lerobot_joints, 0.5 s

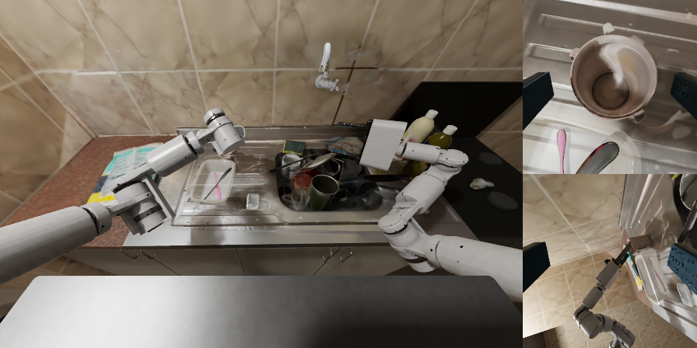R joints -55 92 143 -82 56 113 24, 586 -281 216, 51 84 -16, -31 0 -95, 94. L joints -144 -106 147 -62 -4 91 -67, 658 158 110, 57 11 -81, 19 -98 1, 94. Torso joints 237. Base. Head 0 49. Camera 61 1 614, 66 0 -75, 0 -100 0
{"right_j1.pos": -55.4, "right_j2.pos": 92.0, "right_j3.pos": 142.7, "right_j4.pos": -82.3, "right_j5.pos": 56.3, "right_j6.pos": 113.3, "right_j7.pos": 24.4, "right_grip.pos": 100, "left_j1.pos": -144.2, "left_j2.pos": -106.2, "left_j3.pos": 147.2, "left_j4.pos": -61.9, "left_j5.pos": -4.3, "left_j6.pos": 90.7, "left_j7.pos": -67.2, "left_grip.pos": 100, "t1.pos": 237.4, "forward.pos": 0.0, "left.pos": 0.0, "turn_left.pos": 0.0, "pan.pos": 0.0, "tilt.pos": 48.6}

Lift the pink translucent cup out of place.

{"right_j1.pos": -55.4, "right_j2.pos": 92.0, "right_j3.pos": 142.7, "right_j4.pos": -82.3, "right_j5.pos": 56.3, "right_j6.pos": 113.3, "right_j7.pos": 24.4, "right_grip.pos": 100, "left_j1.pos": -143.9, "left_j2.pos": -106.3, "left_j3.pos": 146.9, "left_j4.pos": -54.9, "left_j5.pos": -3.8, "left_j6.pos": 84.0, "left_j7.pos": -66.5, "left_grip.pos": 94, "t1.pos": 237.4, "forward.pos": 0.0, "left.pos": 0.0, "turn_left.pos": 0.0, "pan.pos": 0.0, "tilt.pos": 48.6}
